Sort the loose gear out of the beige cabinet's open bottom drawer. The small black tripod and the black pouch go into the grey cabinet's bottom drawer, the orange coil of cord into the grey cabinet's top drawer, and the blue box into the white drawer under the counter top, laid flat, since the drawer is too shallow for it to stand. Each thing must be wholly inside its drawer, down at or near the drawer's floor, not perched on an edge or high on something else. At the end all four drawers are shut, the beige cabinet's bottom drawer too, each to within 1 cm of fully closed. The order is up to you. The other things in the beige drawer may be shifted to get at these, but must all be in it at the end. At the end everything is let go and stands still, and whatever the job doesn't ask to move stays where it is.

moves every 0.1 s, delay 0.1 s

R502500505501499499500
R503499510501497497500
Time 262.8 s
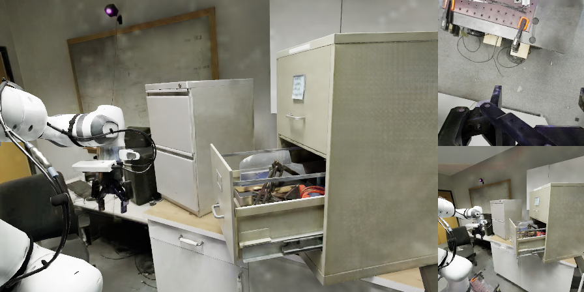C514 R406602442497598479405504531083e389520340

R509499524503493493500
R514497537504489489500
R516496543504487488500
R517495548504485487500
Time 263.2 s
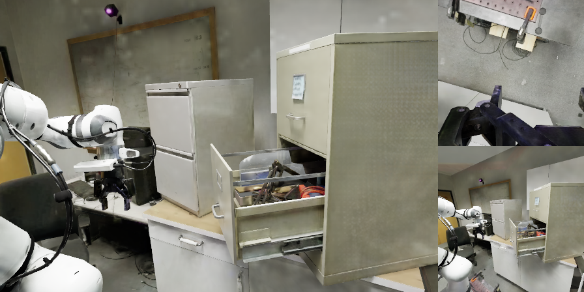C514 R408602448504598482404509526083e389519343

R518495551504485487500
R519495553504484487500
R519495553504484487500
R520494554504484486500
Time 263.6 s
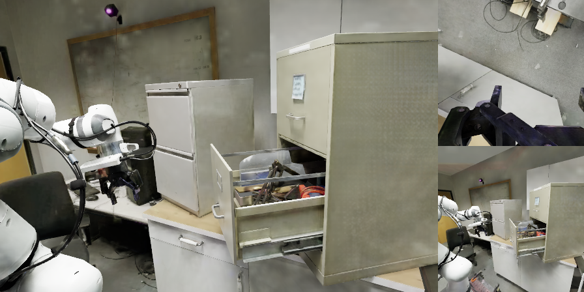C514 R413601463521597489403522511083e391517351

R520494554504484486500
R520494554505484486500
R520494554505484486500
R520494554505485486500
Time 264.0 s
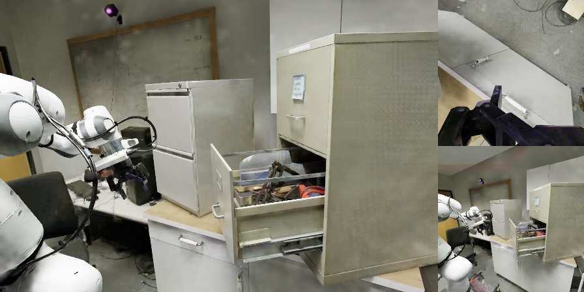C514 R418601475534594498406534499083e393516359

R520493553505485486500
R519493554505485487500
R519494554505485487500
R518494555505485487500
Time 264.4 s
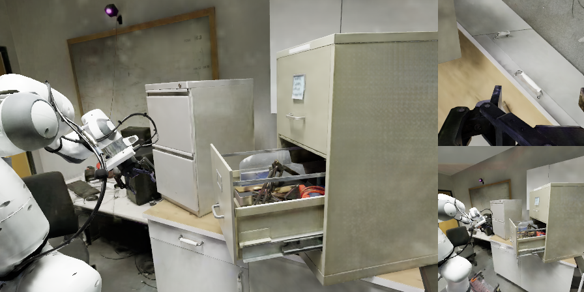C514 R423599490547588509413548488083e395515367

R518495555505485486500
R517495555505485487500
R517495555506486487500
R517495555506486487500
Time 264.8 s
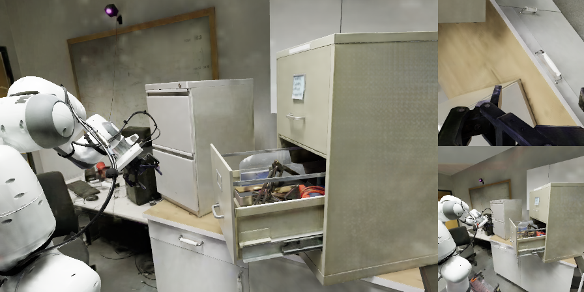C514 R428599504557580521424560476083e399516375

R516495556507486487500
R516495556507486487500
R515496556507487488500
R515496556507487488500
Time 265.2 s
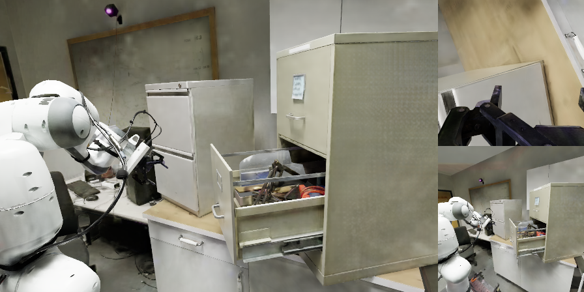C514 R433598518563570534438572469083e403517383

R514495553507487489500
R511496542505490492500
R510496537505492494500
R509495533505493494500
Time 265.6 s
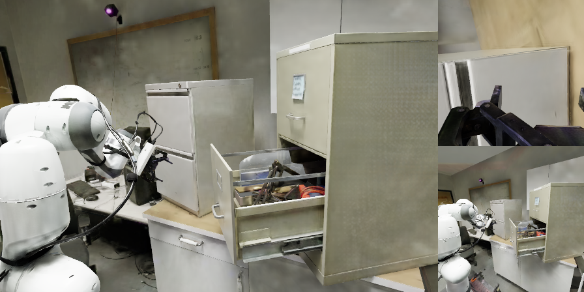C514 R437598531566561545450580465083e407519390

R509494530505493494500
R508495527504494495500
R507495523504495496500
R505495520504496497500
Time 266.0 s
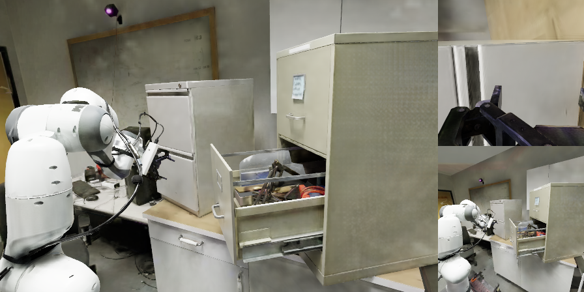C514 R439597538567555550458583464083e410521395

R505495518504496498500
R504496517504496498500
R504496516504497498500
R504496514503497498500
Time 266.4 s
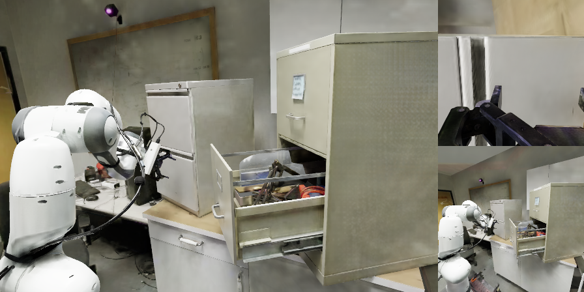C514 R440597541566552553462585464083e411522397

R503496513503497499500
R503496511503498499500
R502495509503499500500
R502496507
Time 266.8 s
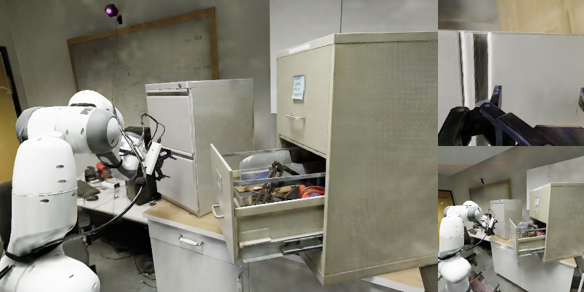C514 R441597543566551555464586464083e412523398

R501495507
R501496506
R501496506
R501497505
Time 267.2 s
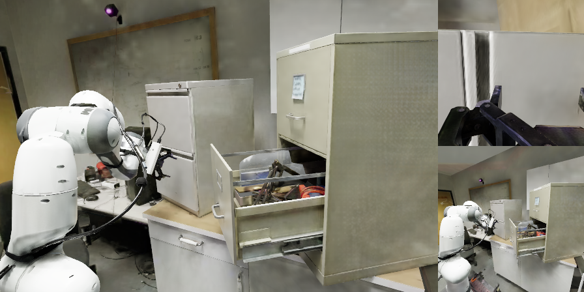C514 R441596544566551555464586464083e412523398

R501498504
R500499502
hold
hold
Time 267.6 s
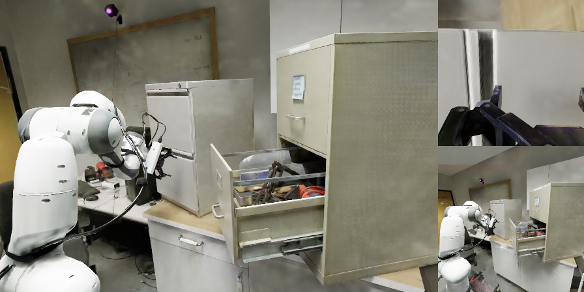C514 R441596545566550556464587466083e412523399

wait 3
R502500501
R504500503
R510501509
R515503514
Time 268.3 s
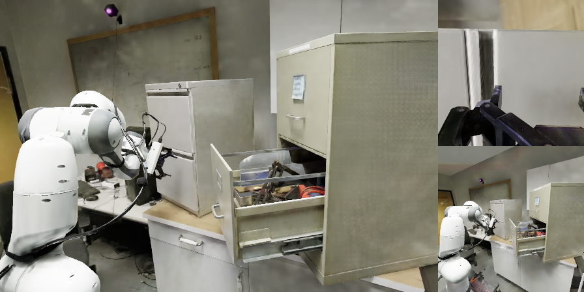C514 R442596545566550556464587466083e413524400

R518504518
R518505519
R513505515
R510504514
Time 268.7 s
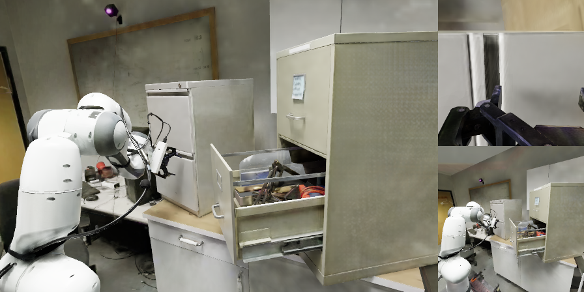C514 R447596549566549556463587467083e414525402

R509503512
R507502509498498499500
R507502508498498499500
R507502508498498499500
